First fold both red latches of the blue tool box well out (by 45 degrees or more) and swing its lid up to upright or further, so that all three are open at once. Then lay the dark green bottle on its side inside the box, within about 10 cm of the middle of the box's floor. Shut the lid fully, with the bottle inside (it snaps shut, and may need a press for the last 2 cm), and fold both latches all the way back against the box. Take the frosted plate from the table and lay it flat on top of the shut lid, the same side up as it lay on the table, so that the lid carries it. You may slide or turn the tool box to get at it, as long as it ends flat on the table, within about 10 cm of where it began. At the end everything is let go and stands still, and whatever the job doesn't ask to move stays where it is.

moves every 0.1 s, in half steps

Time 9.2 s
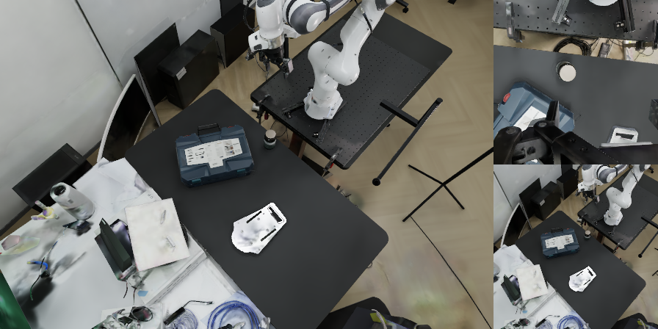C563 R535753485518598498578485439083e625694545

R479510496502512500460
R460520493506524499460
R420544489512546500460
R388566487516562497460
R364588490522572496460
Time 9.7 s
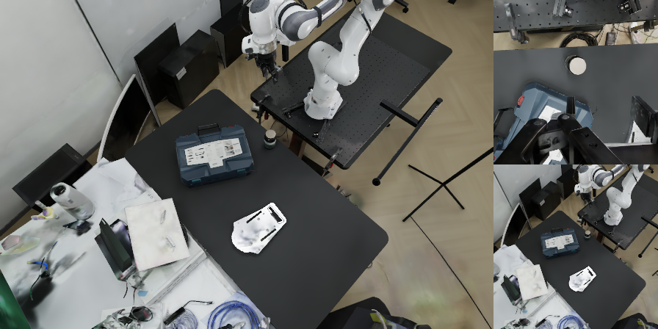C563 R525760483516599498563488423050e619690539

R351602490523576494460
R347610491523578494460
R347612491523578494464
R347612491522578496473
R345610489522578498482
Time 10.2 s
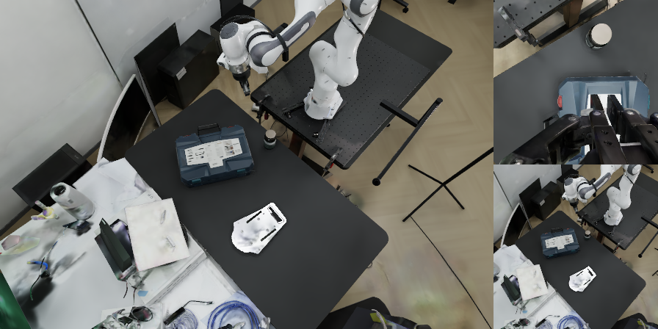C563 R500781482518598504521500402004e597684520

R343608489520578500491
R341606488519578502500
R339606488517578505500
R337606489516578507500
R335606487514578510500
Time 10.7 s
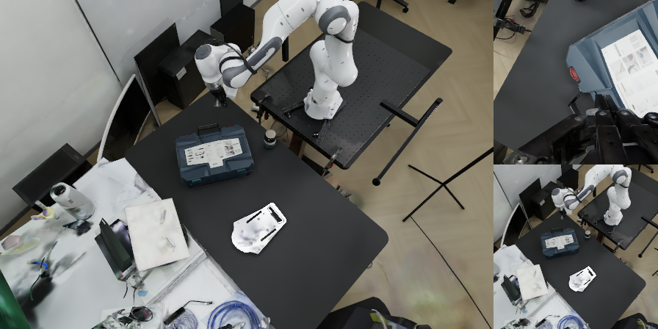C563 R474802480517598506473510404000e571689503

R335608487512578512500
R337610487511578512500
R337610489509578513500
R339614490507578515500
R340616492505580515500
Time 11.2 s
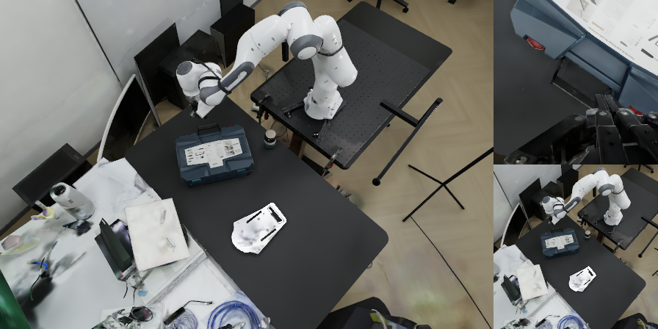C563 R448822478510599504430510429000e549704491

R346620495501580516500
R351622496499578516500
R370616501499570515500
R386610502498560513500
R416588498498542509500
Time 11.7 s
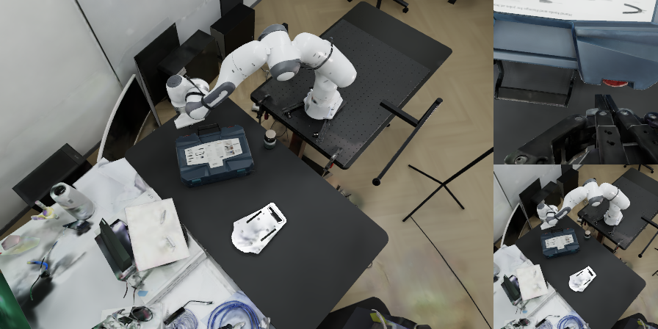C563 R428845479503600501406503466000e533724485

R438568496497528507500
R458536494497518505500
R470514494496510503500
R477498494496506503500
R481492496496506503500
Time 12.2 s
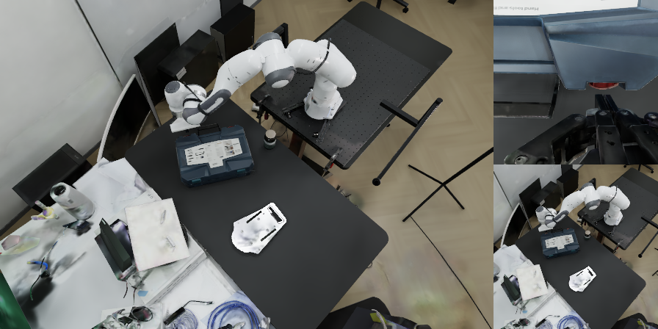C563 R423852479501600501404501473000e529732484

R485494497496506501500
R487496496
R491498498
R496500499
hold
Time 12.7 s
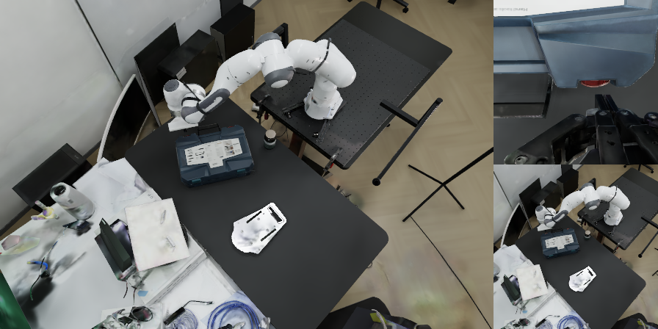C563 R421851479500600500403500475000e529733485

R504502497
R504500497
hold
hold
hold
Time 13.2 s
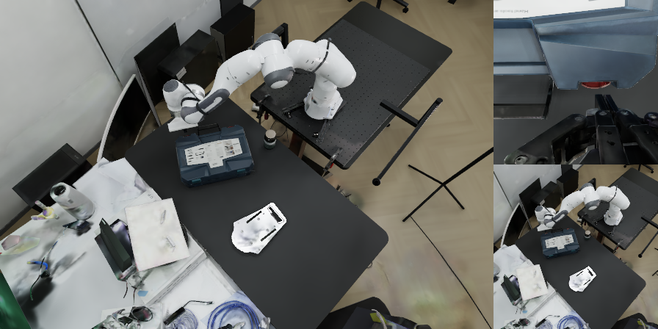C563 R421851478501600500403501476000e528734485

hold
R500512502
R498526502
R498538502
R496544501
R493542497
R491536496
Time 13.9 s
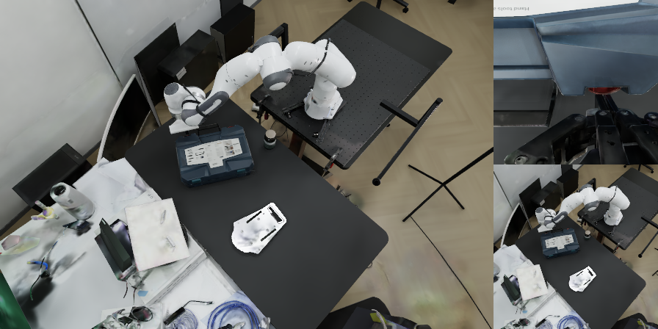C563 R423857479503600500403503476000e527737485

R488528492501498506500
R488520492501498506500
R490516492499498506500
R491512494
R491512496
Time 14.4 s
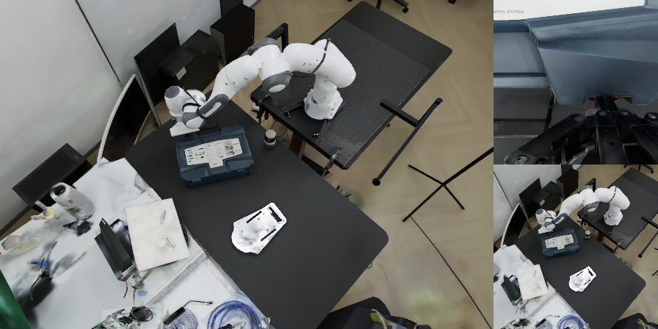C563 R423860478503600500403503476000e526739485

R489510498
R489512498
R489512498
R489514498
R491516498
R492522500
R492526500
R490532502
R490536502
R489538508
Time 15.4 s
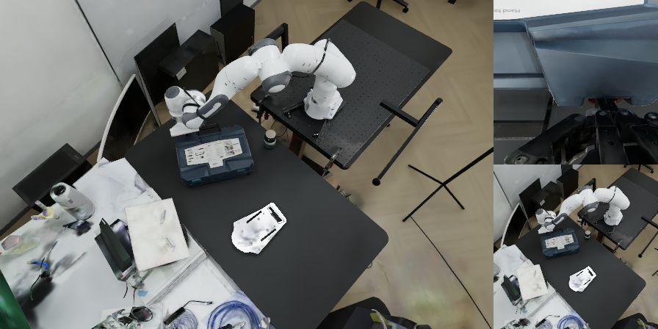C563 R422861478502600500403502476000e526740485

R488538512
R489542518
R488544523
R488548523
R490550522501496504500
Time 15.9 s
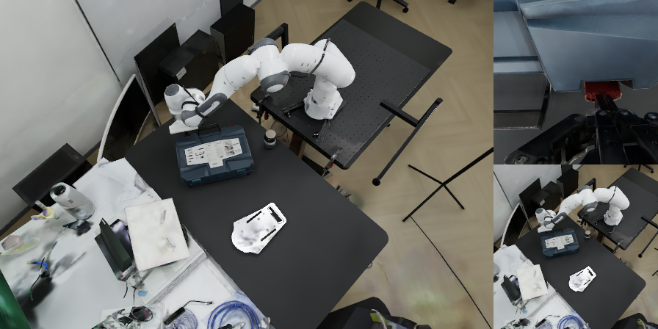C563 R421863483502600500402502478000e525741487

R491552516501494504500
R494550511501492504500
R495548505500492502500
R496546501498492502500
R497540496498492502500
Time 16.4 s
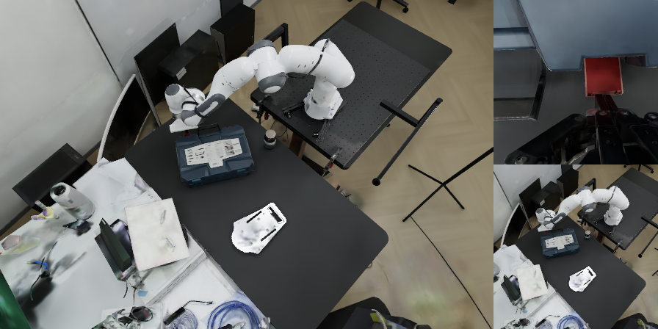C563 R419868488502600501402502479000e523745489

R497536493498492502500
R498518488496492503500
R497502484496492503500
R517460482496492503500
R535422483496492503500
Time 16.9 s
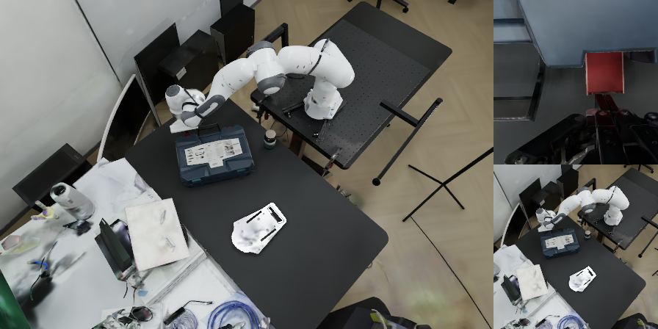C563 R419870489501600501402502478000e524745489

R585392486496494503500
R635372492498494502500
R682380504498494502500
R714392510500494500500
R717418515500494500500
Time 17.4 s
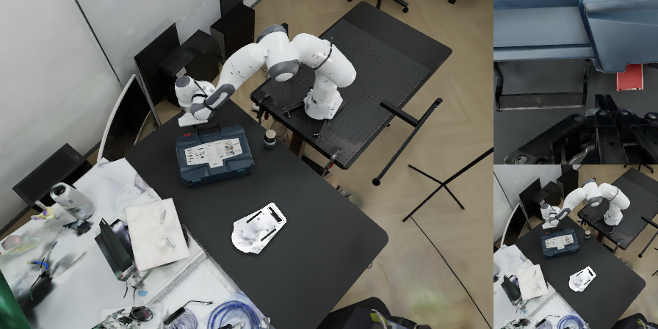C563 R436852486500600500402500479000e534723486

R709438517500492500500
R670458518500492502500
R634470519500492502500
R591478517502492502500
R558482517503492504500
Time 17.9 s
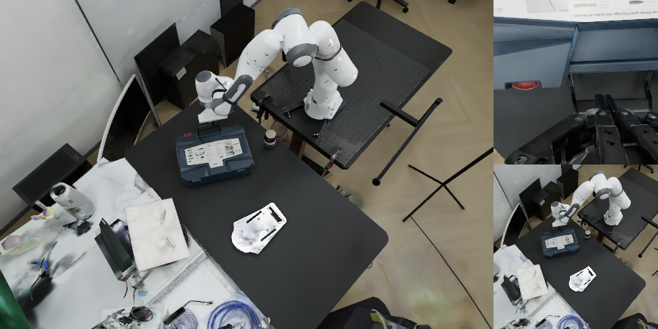C563 R458847487502600499402502479000e547707487

R536486516503492504500
R525488515503492506500
R521488514503492506500
R521488512503490506500
R522490510502492502500
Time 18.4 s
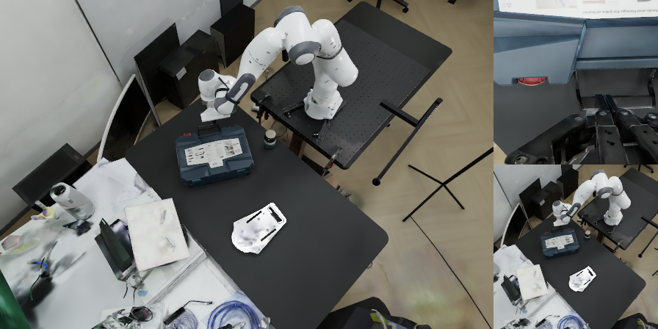C563 R460846488500600499403500478000e549705488

R520494506
R513498504
R505500503
hold
R496502501
